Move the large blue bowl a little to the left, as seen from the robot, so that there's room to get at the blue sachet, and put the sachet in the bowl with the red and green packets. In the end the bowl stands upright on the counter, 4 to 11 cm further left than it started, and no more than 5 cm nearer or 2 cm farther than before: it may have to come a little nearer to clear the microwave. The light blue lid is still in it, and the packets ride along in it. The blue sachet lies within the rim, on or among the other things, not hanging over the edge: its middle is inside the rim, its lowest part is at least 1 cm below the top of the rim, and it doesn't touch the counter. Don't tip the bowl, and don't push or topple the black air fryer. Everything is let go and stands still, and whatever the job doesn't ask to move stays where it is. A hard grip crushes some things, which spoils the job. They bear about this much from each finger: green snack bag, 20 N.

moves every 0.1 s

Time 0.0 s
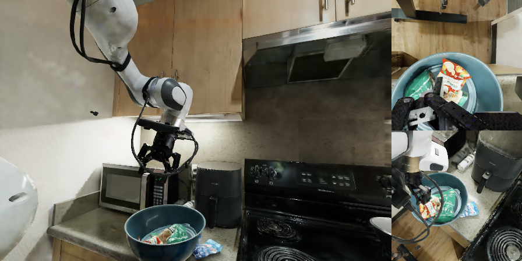C496 R467531380473595484408480535088e439431287

R508504502502501500460
R516509504504501500460
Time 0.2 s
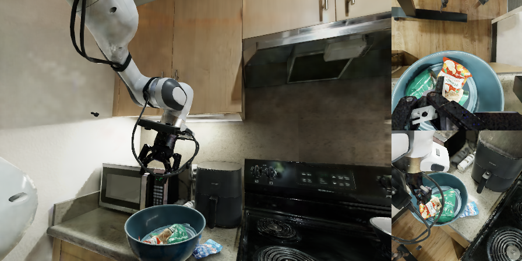C496 R468531381474595484409480536085e439431287

R525515505505501500460
R528517506504501500466
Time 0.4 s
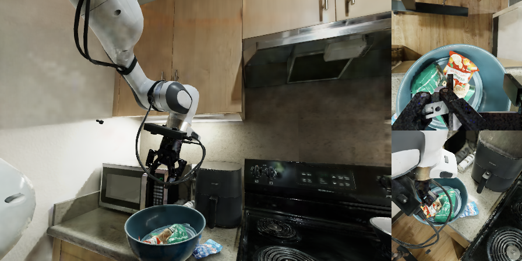C496 R475535382474596489409479536060e440431289

R525514507504501500476
R525514507503501500486
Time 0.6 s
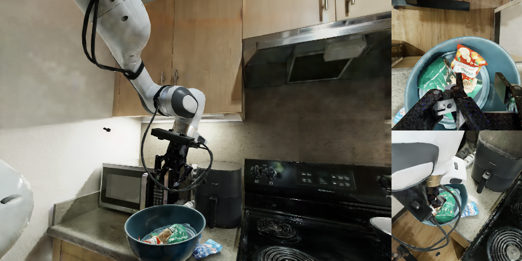C496 R480538383474596491409478536042e442431292

R527514507504501500500
R531517507504501500500
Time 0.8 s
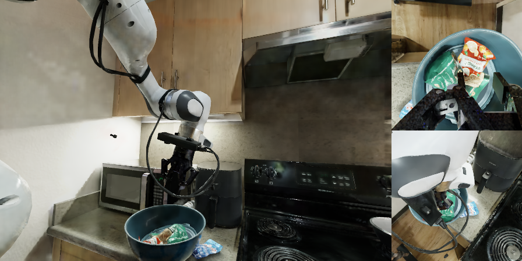C496 R486542384474596494410478536040e444432295

R518510505
R517509505502500500500
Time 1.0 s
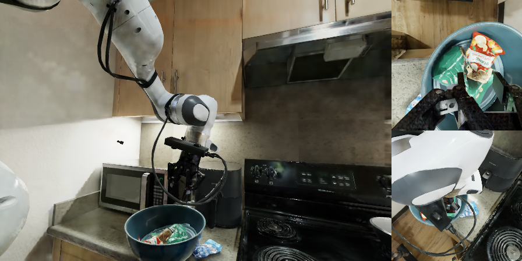C496 R490544385474596495410477537040e445432297

R522511508503500500500
R533519507503501500500
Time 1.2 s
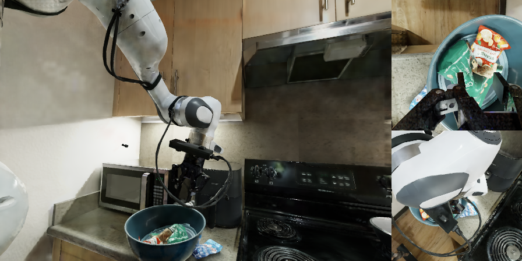C496 R496547386474597498410477536040e447433300

R520513505
R516509506503500500500
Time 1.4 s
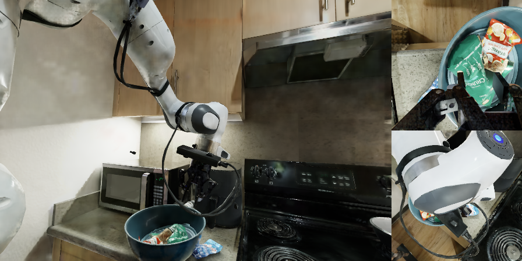C496 R500550387474597499410476536040e450434304

R521510507504501500500
R531519506504501500500
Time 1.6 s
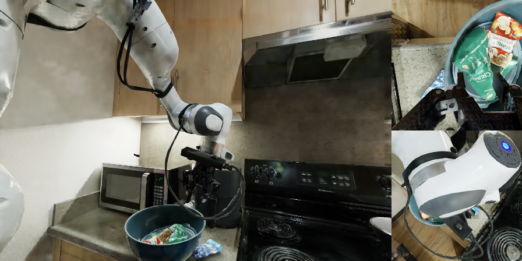C496 R505553388474597502410476537040e451435306

R519514505
R509511507502500500500
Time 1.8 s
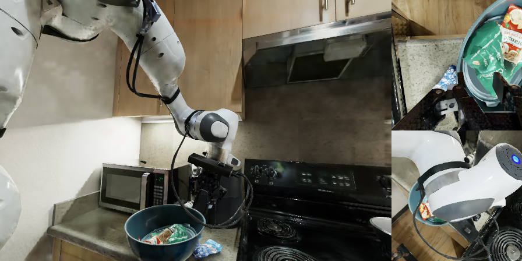C496 R509556389474597503410475536040e454437310

R508512505503501500500
R511518504
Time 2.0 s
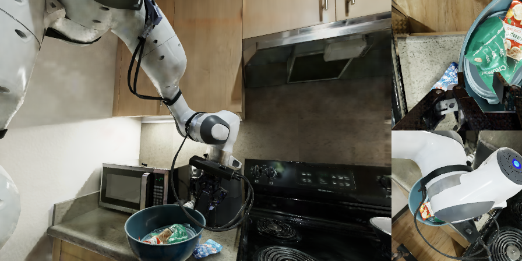C496 R511559390474597505411474537040e455437311

R510517503502500500500
R507509505
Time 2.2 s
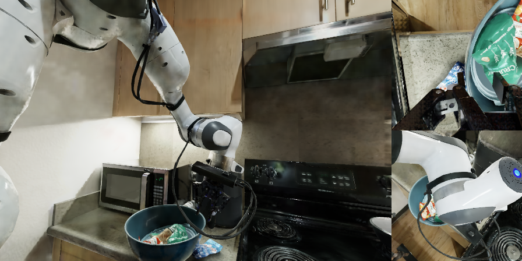C496 R512562390475597506410474536040e456438313

R504503503
R502505502502501500500
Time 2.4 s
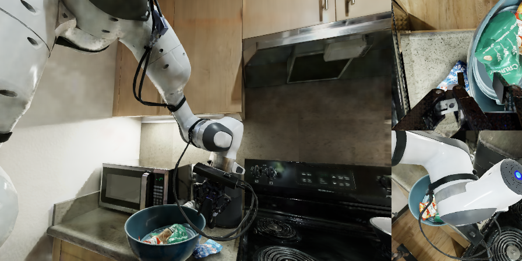C496 R513563391475596506411474536040e457439314

R500506502
R499508501502500500500
